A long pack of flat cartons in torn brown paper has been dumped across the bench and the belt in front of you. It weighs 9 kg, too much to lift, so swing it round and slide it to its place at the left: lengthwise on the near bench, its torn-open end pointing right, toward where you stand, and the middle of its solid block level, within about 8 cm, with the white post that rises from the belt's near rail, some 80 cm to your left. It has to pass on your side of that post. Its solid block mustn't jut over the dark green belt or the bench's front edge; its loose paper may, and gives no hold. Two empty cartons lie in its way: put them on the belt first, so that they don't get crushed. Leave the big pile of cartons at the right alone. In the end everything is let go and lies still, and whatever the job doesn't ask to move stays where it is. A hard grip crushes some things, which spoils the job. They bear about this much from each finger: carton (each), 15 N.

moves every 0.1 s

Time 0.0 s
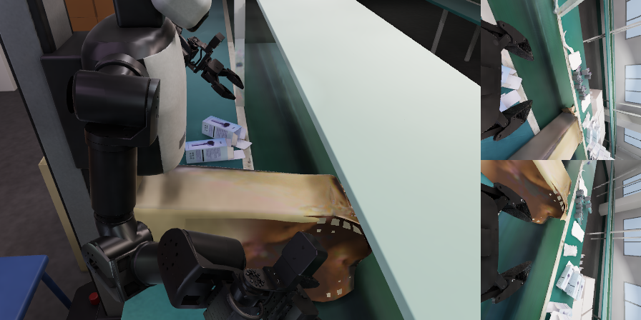C536 R542655347572559536544501410092e438646375 L499655564577559474468500405092e392634523

L499501499e498499500
L498504497501501501500e492494501
L495508494502502502500e484488503
L492512490503504503500e477481505
L488515486503505504500e472473507
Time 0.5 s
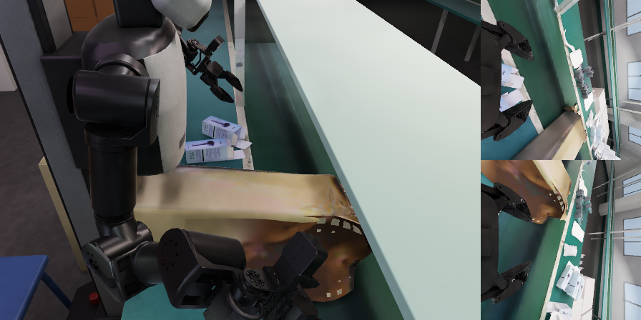C536 R542655347572559536544501410092e438646375 L498658562575561474465502406092e385628525

L485517481502505504500e468466508
L482519477500505505500e466459509
L478520473498504505500e467453510
L476519471497502505500e469446511
L472519470495500506500e472441511
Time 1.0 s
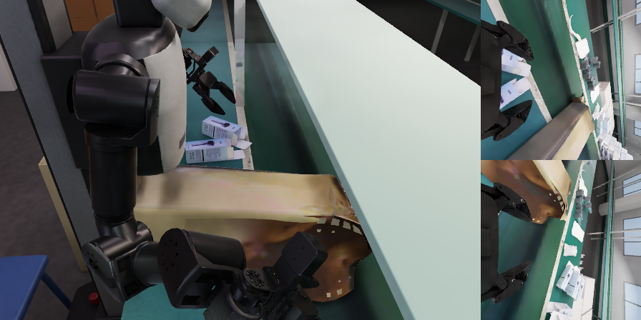C536 R542655347572559536544501410092e438646375 L489666550570564469461498408092e370606530

L470518471494497506500e478438512
L467517474493494507500e484435513
L463516477491491508500e490435513
L461514482491488509500e497436513
L459515488492486511500e502439513
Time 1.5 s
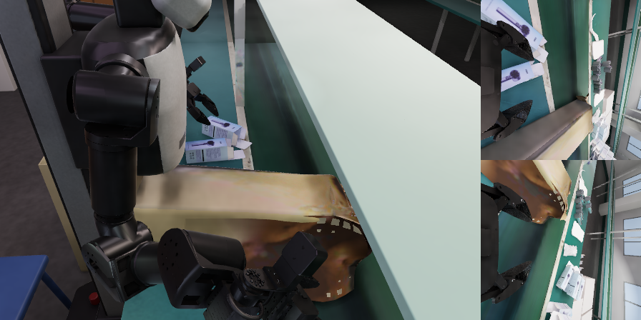C536 R542655347572559536544501410092e438646375 L474672541568568473479483404092e365576536

L458514493494485512500e507444513
L458513497495484512500e511449512
L458512500496484513500e513456511
L460511503497486512500e514463510
L465509503498489510500e513471508
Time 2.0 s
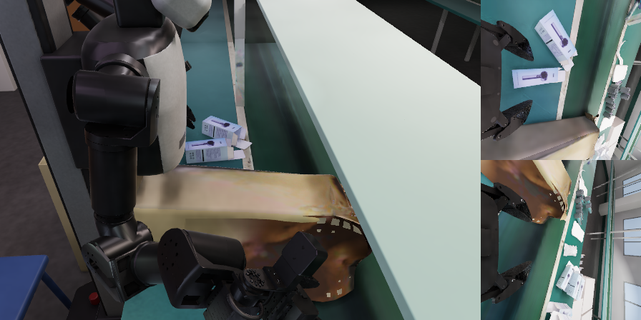C536 R542655347572559536544501410092e438646375 L455677543560579486510476403092e370554542

L471507503499491509500e510479506
L482504502499494506500e506488503
L494501499e503495502
hold
hold
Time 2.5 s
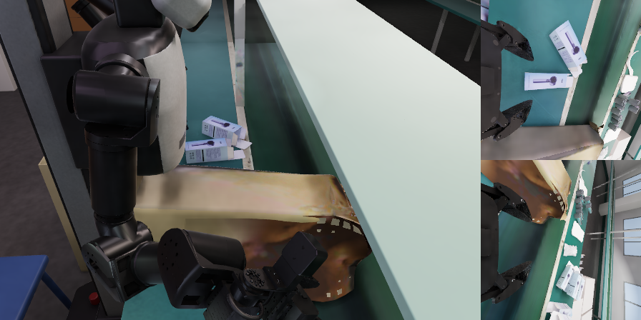C536 R542655347572559536544501410092e438646375 L449679544555583490518476405092e372550543

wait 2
L503505499
L506510499500501500500
L508513498
L508512499
L508512499500501499500
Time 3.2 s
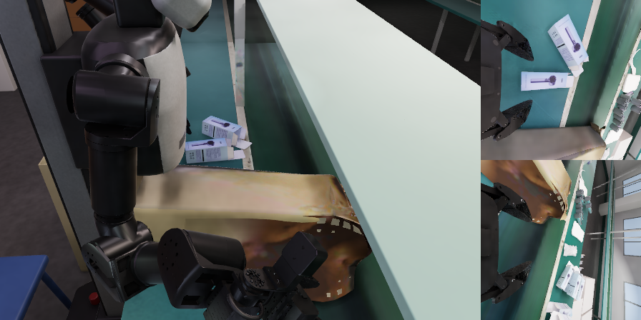C536 R542655347572559536544501410092e438646375 L452684543555583489518476405092e373555547

L508512499
L508513499
L509513498500501500500
L508511498
L508511499
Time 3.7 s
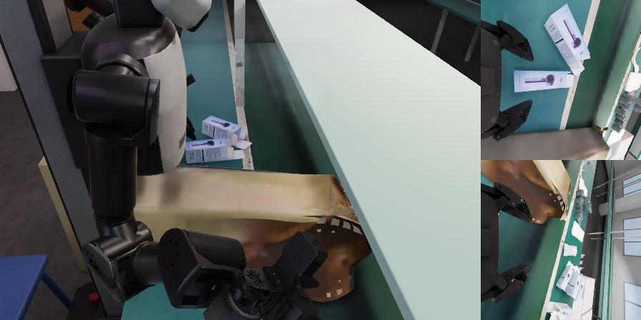C536 R542655347572559536544501410092e438646375 L456689542555582489516476404092e374563551

L508512499
L509513499500501500500
L509513498
L506509499
L506508499
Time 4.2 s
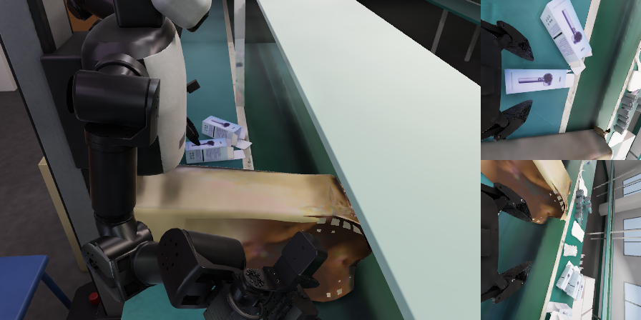C536 R542655347572559536544501410092e438646375 L460695541555582488516476404092e375569555

L507511500
L508513499
L505508499
L505508499500500500495
L507511500501500500495
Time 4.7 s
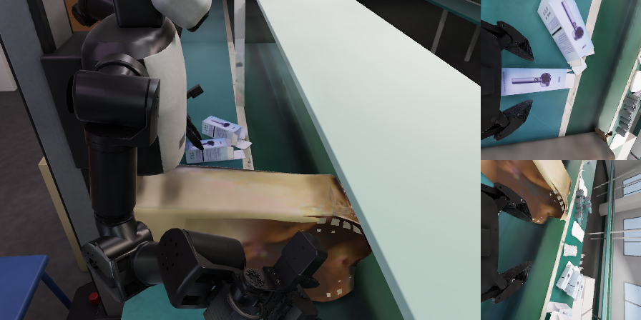C536 R542655347572559536544501410092e438646375 L463700541555583489516476404091e377575557

L505508499500500500495
L504505499500500500494
L503506500500500500495
L504505500500500500494
L502503500500500500494
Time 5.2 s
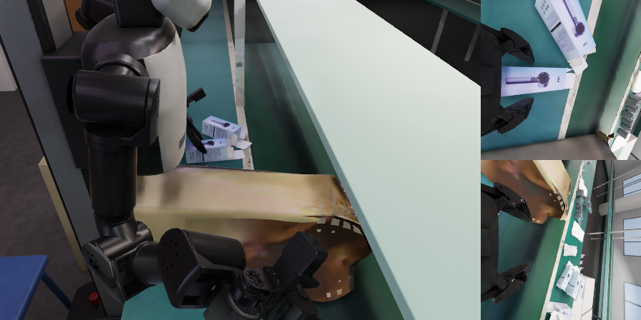C536 R542655347572559536544501410092e438646375 L465702540555582489516476404083e378579558

L501502500500500500494
L500501501500500500494
L501501501500500500494
L501500501500501500494
L501500501500501500494
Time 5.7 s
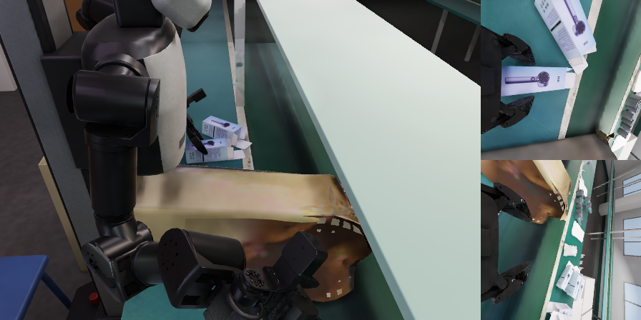C536 R542655347572559536544501410092e438646375 L465702540555582488515476404074e378579558

L500500501501500500494
L499501501501500500494
L500500500500500500494
L501500500500500500494
L501500500500500500494
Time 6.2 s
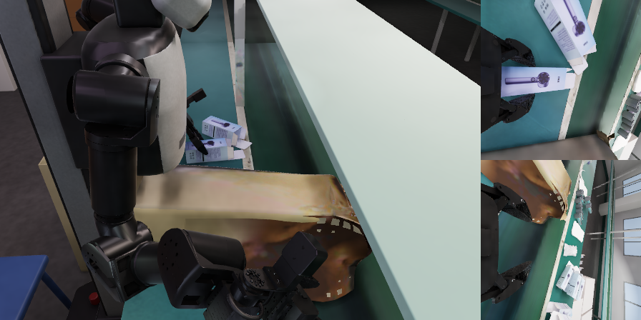C536 R542655347572559536544501410092e438646375 L465703540555583489515476404065e378579558

L501500500500500500494
L500500500500500500494
L500500500500500500494
L500500500500500500494
L500500500500500500495
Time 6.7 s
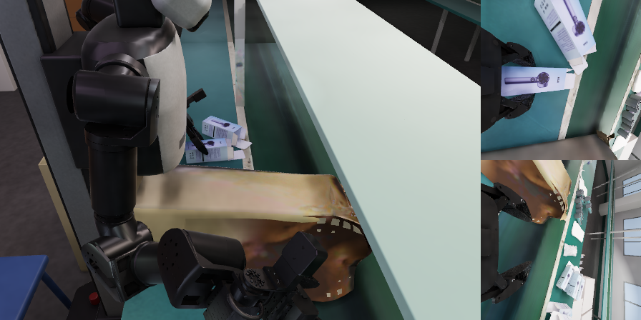C536 R542655347572559536544501410092e438646375 L465703540555583489516476404058e378579558

hold
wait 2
L500496500500500500507
L500493500
L501483500
L501475501
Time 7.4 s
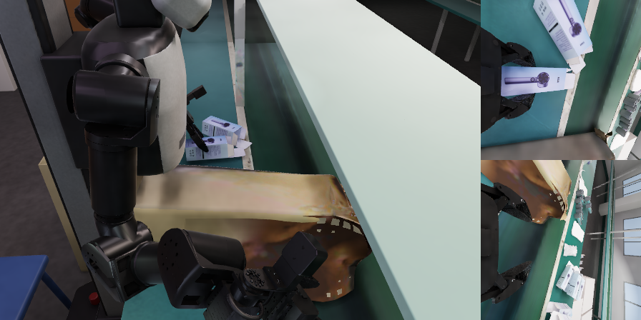C536 R542655347572559536544501410092e438646375 L465698540555583488515476404058e378575558

L506465502
L510459502
L515458502
L517460503
L511477503
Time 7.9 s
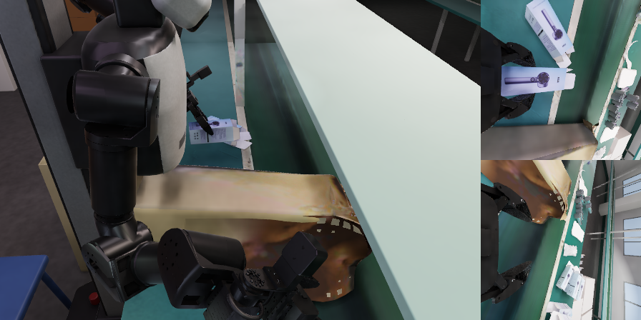C536 R542655347572559536544501410092e438646375 L471680540555583488516476404058e377563556

L504492502
L498500501
hold
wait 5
L507501503500501499500e505503506
L528503511500504496500e518511522
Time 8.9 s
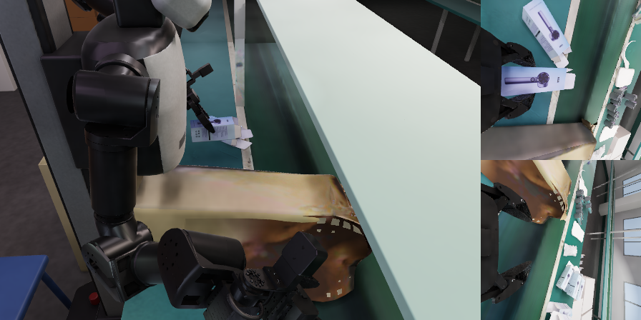C536 R542655347572559536544501410092e438646375 L474679542556582488514476404058e380563558

L555502520501507491500e535519538
L574498523501508488500e546523543
L575494518501508489500e548521538
L557493511501506492500e535515524
L528495505501503496500e516507510
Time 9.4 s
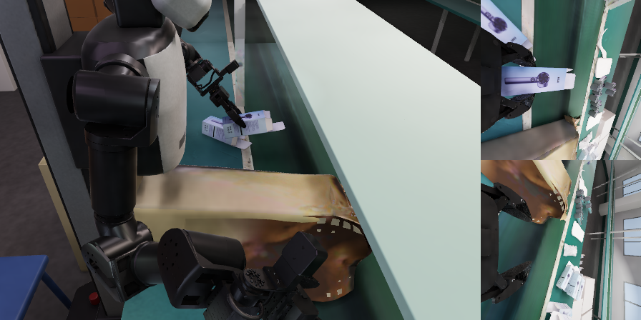C536 R542655347572559536544501410092e438646375 L503678548566573481500475403058e398571573

L507499502
hold
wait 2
L503504502500499500500e504502502
L508512507498498502500e513507507
L513524511497498505500e526512513
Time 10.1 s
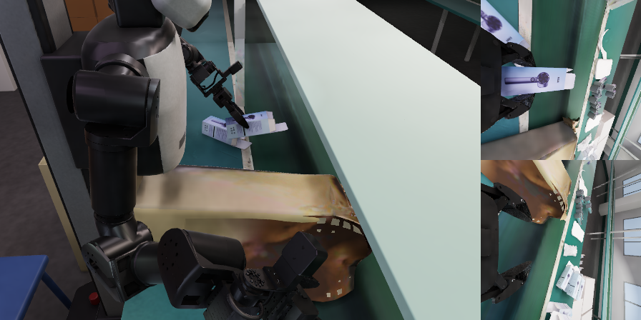C536 R542655347572559536544501410092e438646375 L506681550565574481502474404058e403573575

L522532517497498506500e540516517
L530536521497497507500e551517518
L539535526499496508500e559516516
L546529528500496507500e563514511
L552521529502496505500e564509506
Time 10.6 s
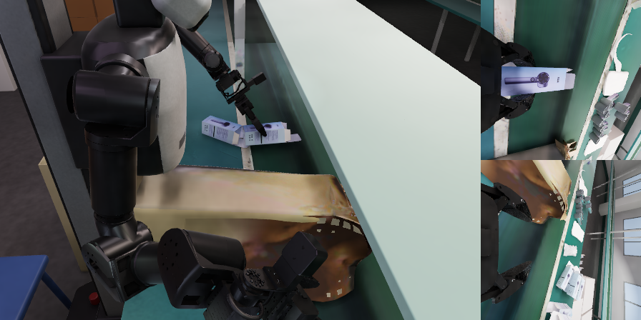C536 R542655347572559536544501410092e438646375 L524697562557581483513471405058e428580582

L553513528504497503500e560505501
L551505524504497502500e552503498
L542499520503497501500e541499496
L527498514503499500500e526498497
L510500506e510499498
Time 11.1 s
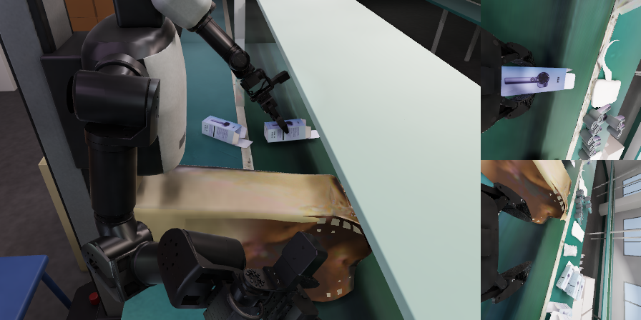C536 R542655347572559536544501410092e438646375 L544698571556582490518476405058e449581580

hold
hold
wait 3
L499506499
L499512499
L497511500
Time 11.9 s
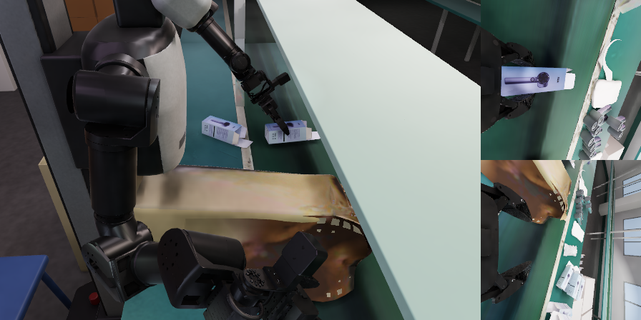C536 R542655347572559536544501410092e438646375 L544701571556582490518476405058e451582580

L497511500
L499511500
L498511499
L497508501
L498505501
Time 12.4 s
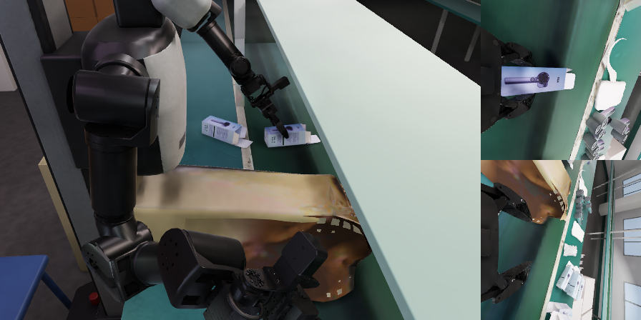C536 R542655347572559536544501410092e438646375 L544704571556582490518476404058e454583579

L499503500
L499502499500499501526
L499501500500499500526
L499501500500500500520
L499501499500500500508
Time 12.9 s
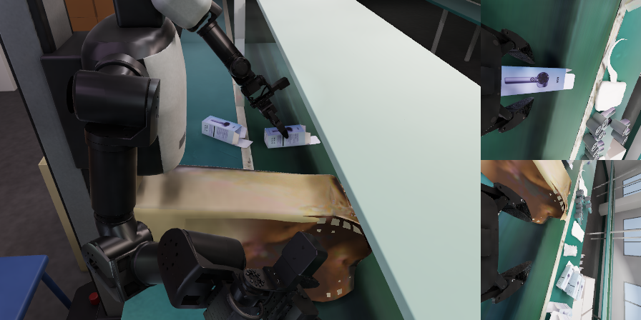C536 R542655347572559536544501410092e438646375 L544705571556583490518476405082e454583579

hold
hold
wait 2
L497495501500500500509
L493490502500500500509
L489479503500500500507
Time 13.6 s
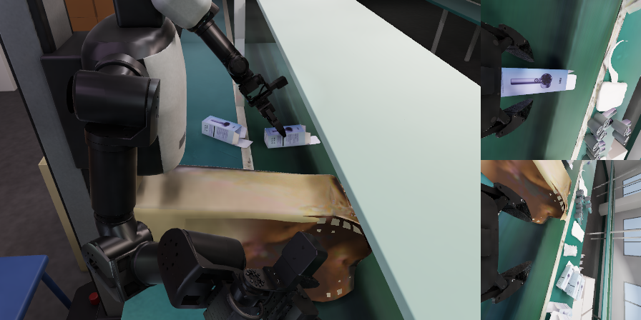C536 R542655347572559536544501410092e438646375 L541703571554583490518477404090e449583580

L486472503
L483462504
L479457504
L482458504
L485462504
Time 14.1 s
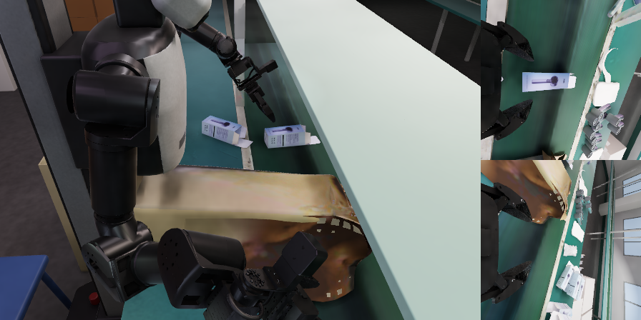C536 R542655347572559536544501410092e438646375 L529686573554584490518477404092e428581582

L489471503
L492477503
L497487501
L502494501
L502498500
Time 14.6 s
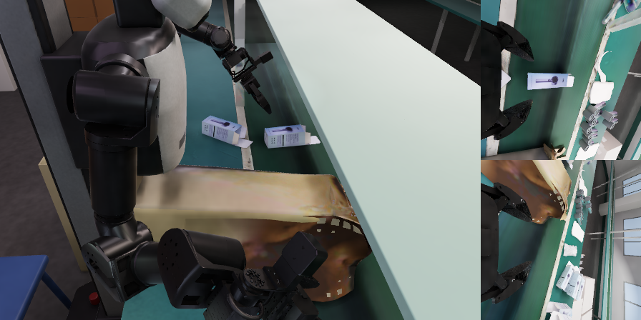C536 R542655347572559536544501410092e438646375 L526679574555583490518476405092e420581581

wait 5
L500500502e499500500
L501500507500501497500e497500499
L501500513500502495500e495499499
L496502520501502495500e492498498
L495500525502504493500e490497498
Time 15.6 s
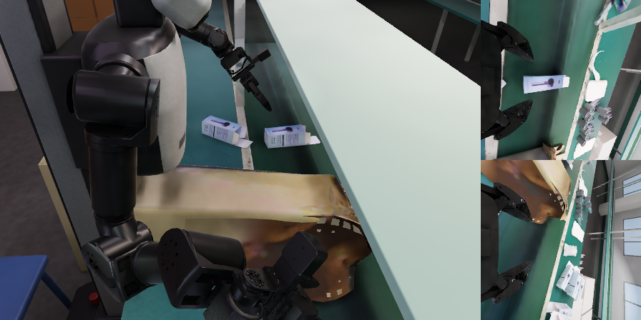C536 R542655347572559536544501410092e438646375 L528678579561578488512476404092e418581580

L491499527502506492500e488496497
L484499528503508493500e487495497
L476499526504511495500e486494496
L469499522504514496500e486493496
L461500518504517498500e486491496
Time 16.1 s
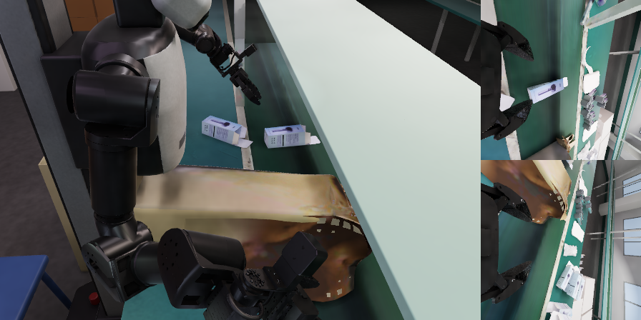C536 R542655347572559536544501410092e438646375 L518676590566571477487481403092e411578579

L452502514504519501500e487490496
L445503510504519504500e487490495
L440504506503519506500e488489495
L437504504501519508500e489489496
L436503503501518510500e491490496
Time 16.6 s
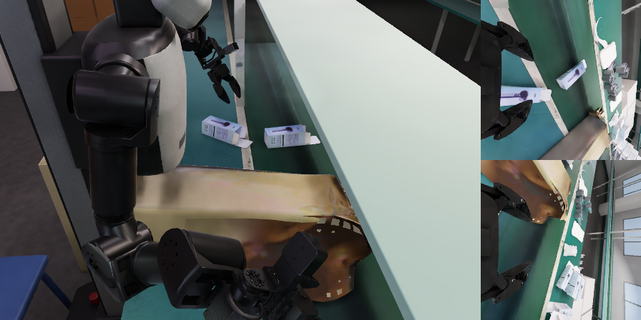C536 R542655347572559536544501410092e438646375 L490678592547578459453482413092e406574577

L439502503501516510500e492490496
L447500502500513509500e493492497
L458500502500509507500e495494498
L475500502500505504500e497496498
L489500501e499498500
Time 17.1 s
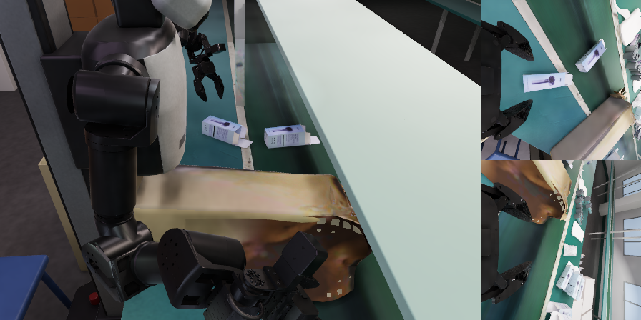C536 R542655347572559536544501410092e438646375 L470678593530582452441477423092e403571576

L497500500
hold
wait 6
L501505497
L502510494500499500500
L503514492
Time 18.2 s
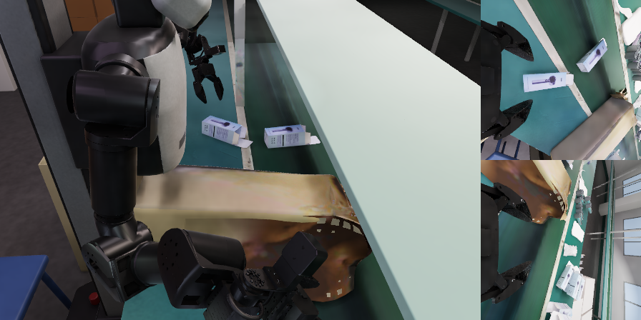C536 R542655347572559536544501410092e438646375 L470680592530583452441477422092e403571576

L503513491499498501500
L504513492
L503514492500499500500
L504514491500499500500
L503513491500498500500
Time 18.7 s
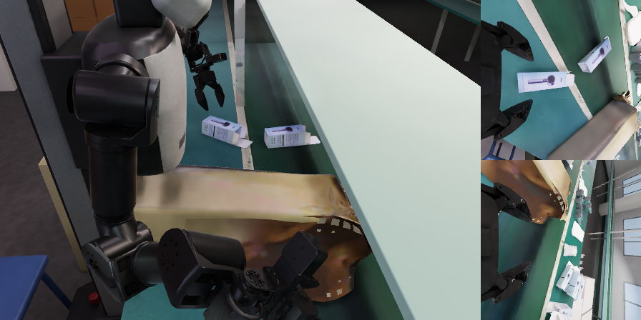C536 R542655347572559536544501410092e438646375 L472686589531583453444477421092e405572577

L504513491
L503514491
L504514491499499501500
L505513492
L504513493
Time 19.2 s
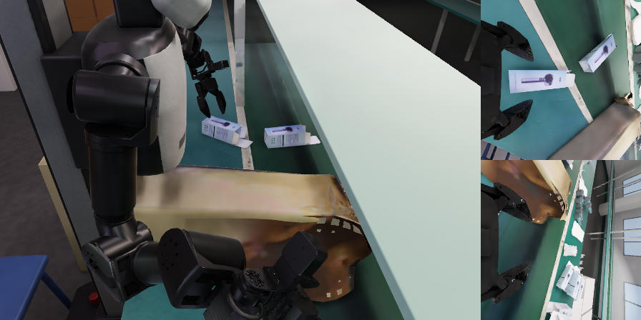C536 R542655347572559536544501410092e438646375 L474692585532583454445476420092e408574578

L503511494
L503511494
L504512494
L505513493
L503508496
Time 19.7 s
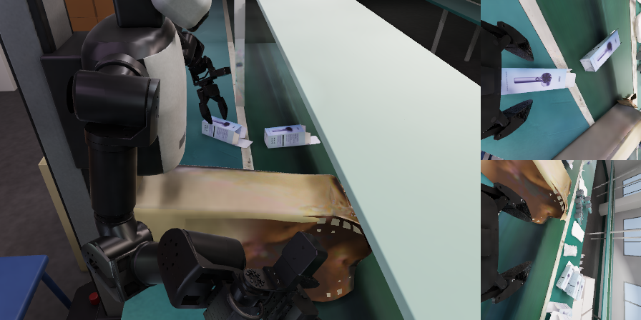C536 R542655347572559536544501410092e438646375 L475698582531583453445476420092e411576579

L503508496500500500495
L504511496500499500495
L503509496500500500495
L502506497500500500495
L502506498
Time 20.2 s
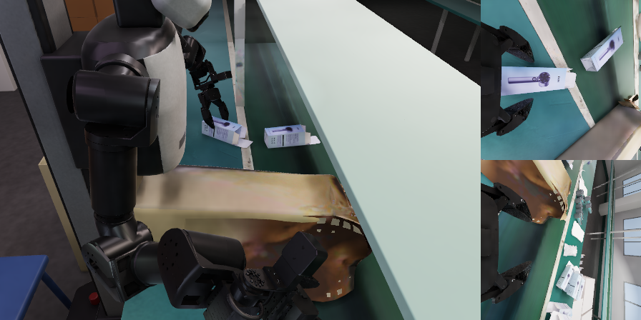C536 R542655347572559536544501410092e438646375 L477701580532583453446476419086e414578580

L502505497500500500494
L501504499501500500494
L501502500501500500494
L500501499500501500494
L500501499500500500494
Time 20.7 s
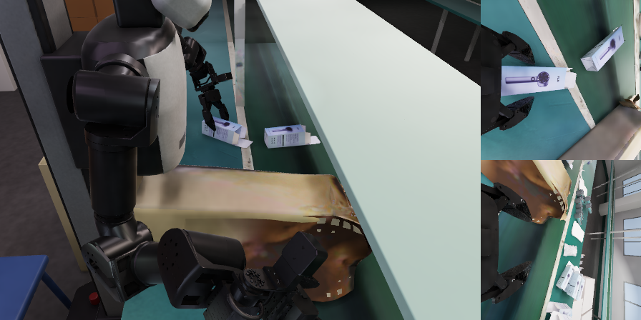C536 R542655347572559536544501410092e438646375 L477702579532583454446476419078e415578580

L500501500500500500494
L500501500500500500494
L500501500500500500494
L501500500500500500494
L501500500500500500494
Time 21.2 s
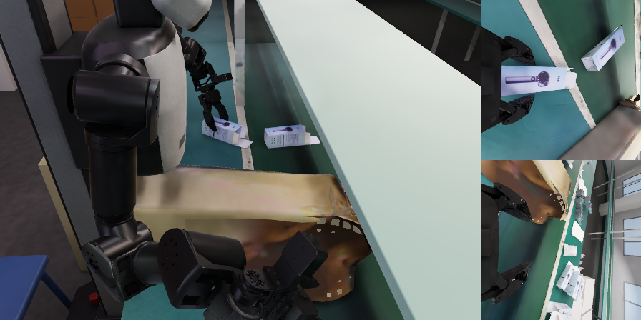C536 R542655347572559536544501410092e438646375 L477702579532583454446476419069e415578580

L501500500500500500494
L501500500500500500494
L500500500500500500494
L500500501500500500494
L500500501500500500494
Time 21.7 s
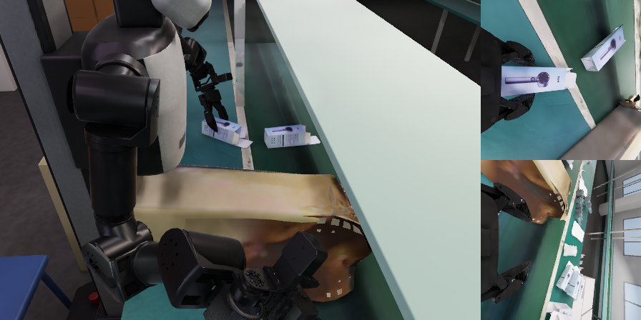C536 R542655347572559536544501410092e438646375 L477702579532583454446476419060e415578580

L500500500500500500494
L500500499500500500495
L500500499500500500495
L500500499500500500495
L499497500500500500507
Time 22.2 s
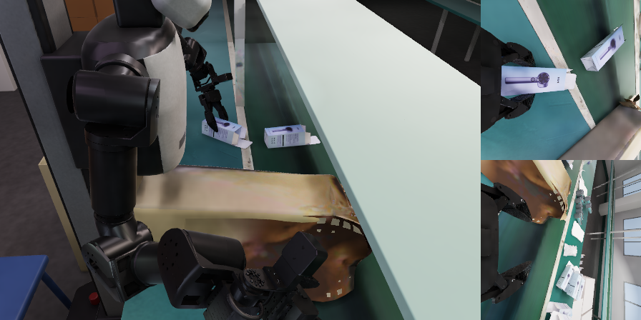C536 R542655347572559536544501410092e438646375 L477702579532583454446476419058e414578580

L500493500
L501483501
L503474501
L509464502
L513457502
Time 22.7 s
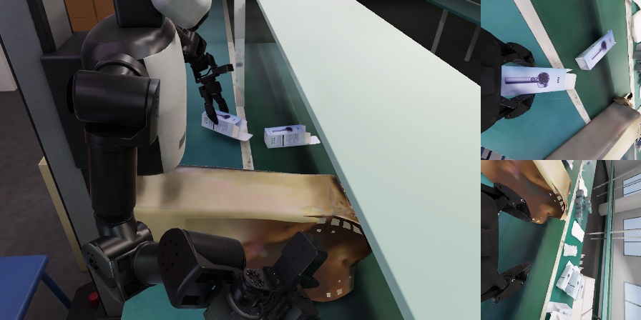C536 R542655347572559536544501410092e438646375 L478691579531583453446475419058e408574578

L518457503
L520460503
L513476502
L505490501
hold
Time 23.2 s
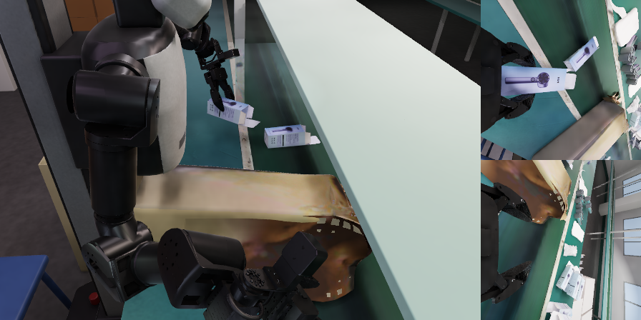C536 R542655347572559536544501410092e438646375 L484679580532583454446476419058e405571577

hold
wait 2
L509500504500497499500e505502502
L532501514500491496500e515506507
L556502527500484493500e527511511
L568501533500481492500e534513512
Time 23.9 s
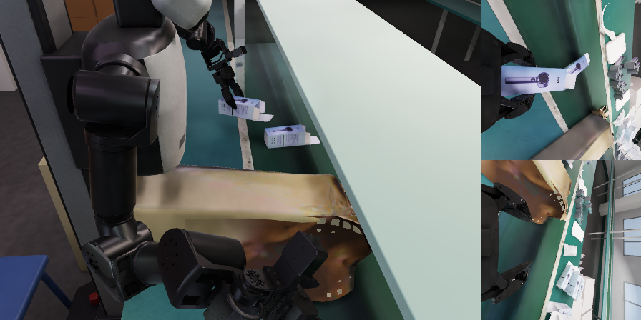C536 R542655347572559536544501410092e438646375 L500679587545580460459479411058e411573579

L561501532500482493500e533511510
L541500522500488496500e523507506
L516501510500495499500e510503502
L504501503
hold
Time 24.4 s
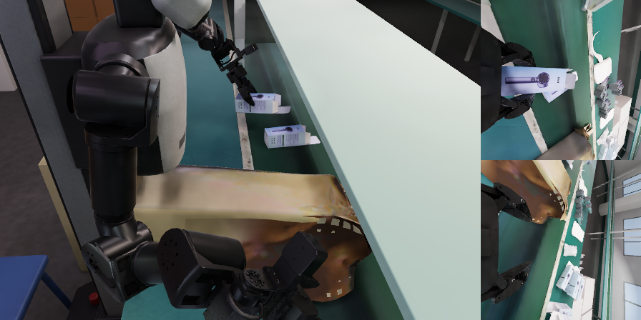C536 R542655347572559536544501410092e438646375 L514678593555577467471480406058e420576581

hold
hold
L504503501500498500500e503501501
L513510504499494501500e514505503
L524520507497490502500e528509504
L534527510497486504500e541513505
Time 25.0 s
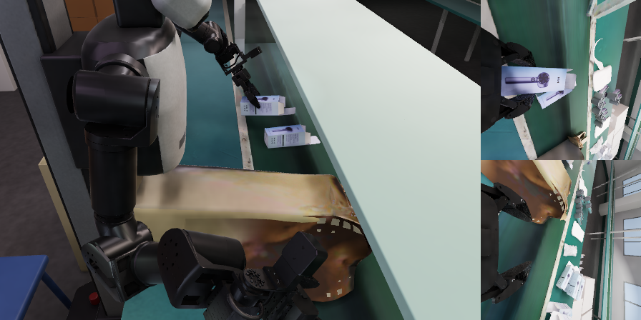C536 R542655347572559536544501410092e438646375 L521684596557577471483477404058e427578582

L539531512498484505500e548514502
L540531512498484506500e552515499
L538529512499485506500e551514495
L535523511501487505500e546511493
L527516509502490504500e536507493
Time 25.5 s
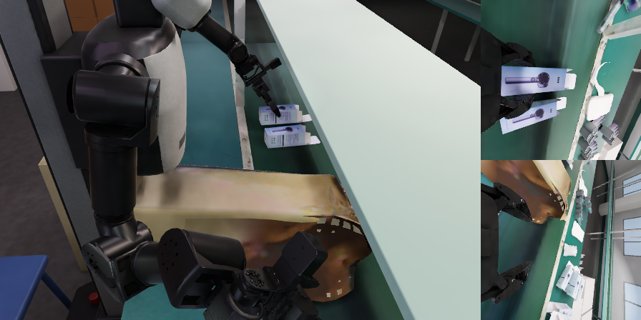C536 R542655347572559536544501410092e438646375 L540697601556581485512474404058e449584580

L516509506502494503500e522504495
L506504503e509502498
L501501501
hold
hold
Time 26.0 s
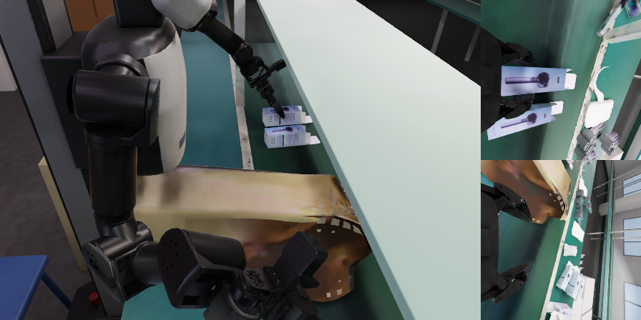C536 R542655347572559536544501410092e438646375 L543698602555583489516476404058e454585579

hold
L500507500
L500512500
L499510500
L498510500
L499510501
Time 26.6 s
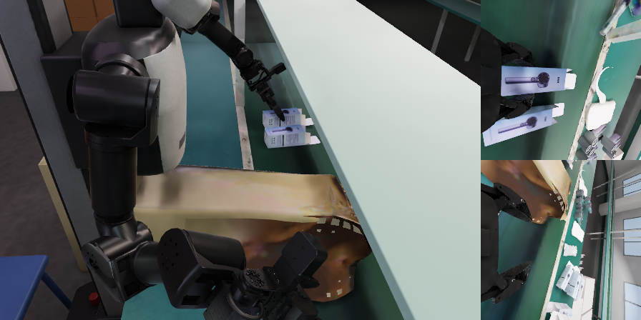C536 R542655347572559536544501410092e438646375 L543702602555582489516476404058e456587578

L498510500
L498508500
L499505500
L500503500
L500501501500500500526
